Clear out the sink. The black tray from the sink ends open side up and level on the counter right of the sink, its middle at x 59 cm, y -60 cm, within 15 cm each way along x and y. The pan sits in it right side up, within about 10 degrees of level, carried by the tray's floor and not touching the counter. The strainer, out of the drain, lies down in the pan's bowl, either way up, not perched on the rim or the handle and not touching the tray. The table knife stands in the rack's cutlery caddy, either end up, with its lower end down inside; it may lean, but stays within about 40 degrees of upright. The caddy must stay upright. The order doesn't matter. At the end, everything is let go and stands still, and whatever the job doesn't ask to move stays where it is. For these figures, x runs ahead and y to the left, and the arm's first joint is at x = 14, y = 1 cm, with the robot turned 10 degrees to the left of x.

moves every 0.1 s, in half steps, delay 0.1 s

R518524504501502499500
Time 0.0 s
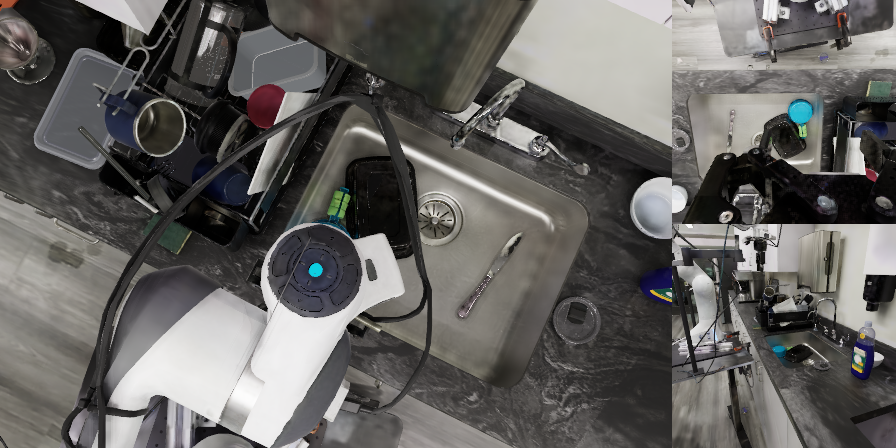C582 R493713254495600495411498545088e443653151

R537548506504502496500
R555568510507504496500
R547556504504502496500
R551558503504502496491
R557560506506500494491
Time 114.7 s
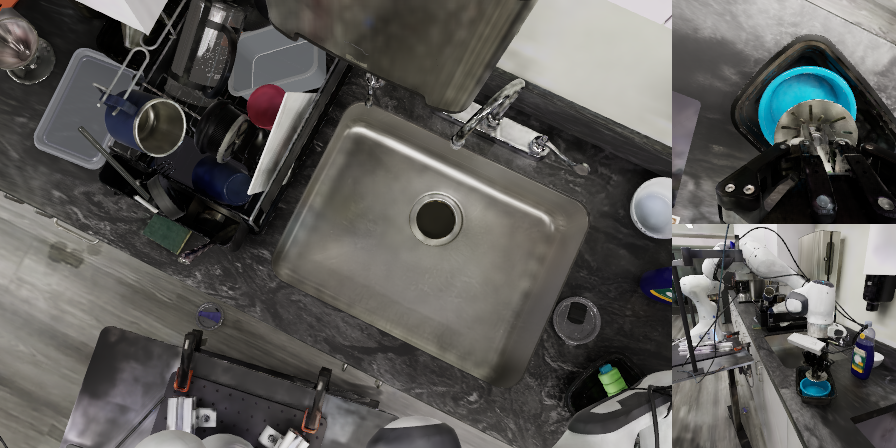C582 R639806203500600501400500506015e527697195

R494500500
R494500500
R494500500
R494500500
R494500500
R497498500
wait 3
R507514493499502501490
R514532486
R516550484
R518560487
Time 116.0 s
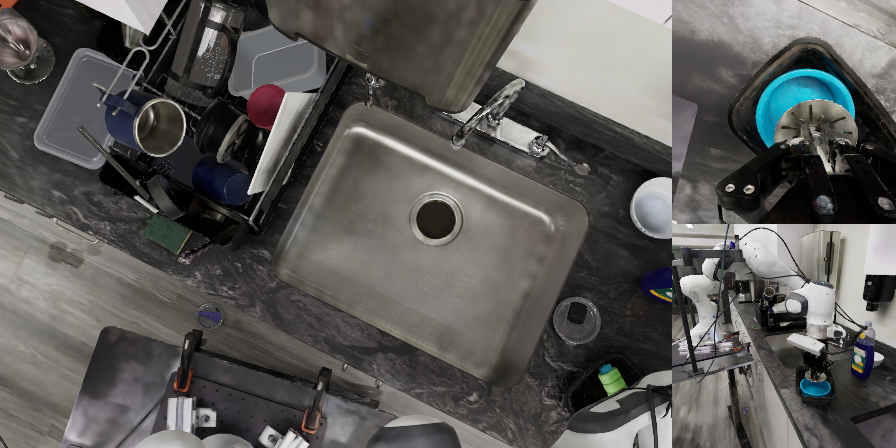C582 R638807202499600500400499506015e527698195

R521552493
R524548496
R525542497
R527538496
R528534497503500494490
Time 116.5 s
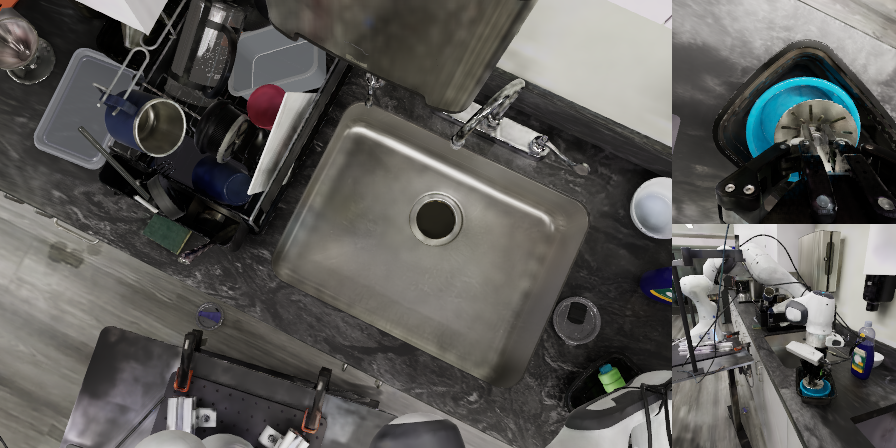C582 R637815201497600499400497506015e529702195

R528532497501500493490
R525532497501500493490
R524528499503500494490
R521530499503500494490
R521530499503500494490
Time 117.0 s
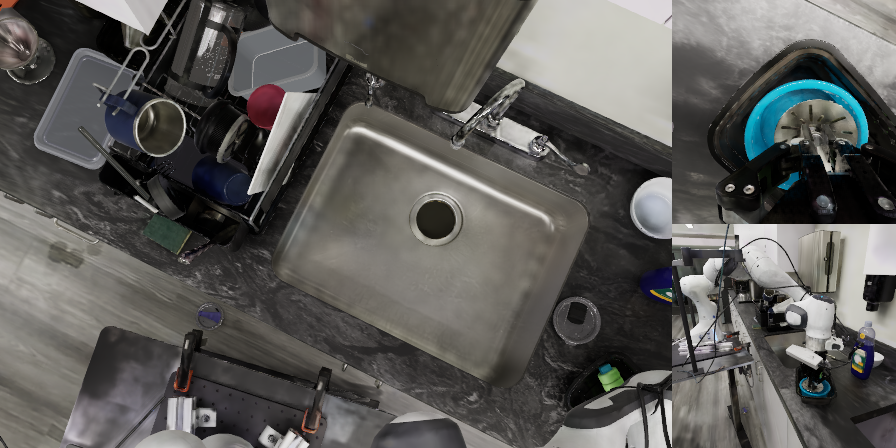C582 R637818200496600499400497506015e529704195

R521526499503500494490
R521522499503500494514
R523518500503500494513
R523516500503500494513
R523516500503500494505
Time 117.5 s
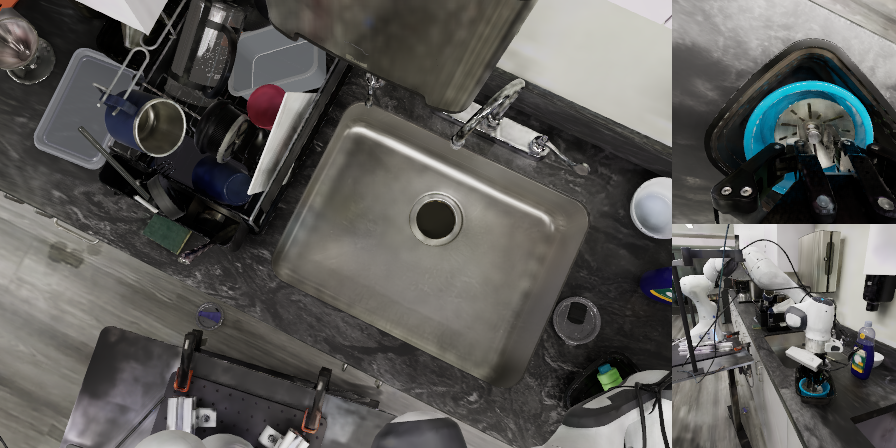C582 R636819200496600498400496506025e529705195

R523516500503500494500
R520516500503500494500
R516512501
R510506504
R506502503
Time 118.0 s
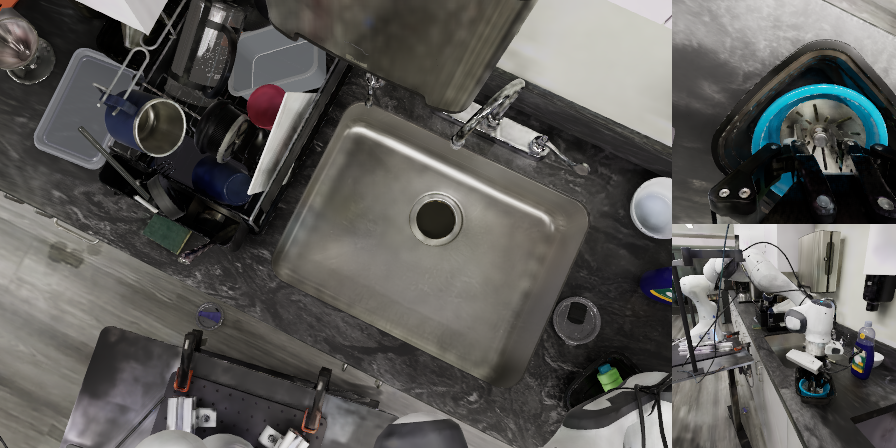C582 R639821200499600499400499506028e530707195

R501500504
hold
hold
hold
hold
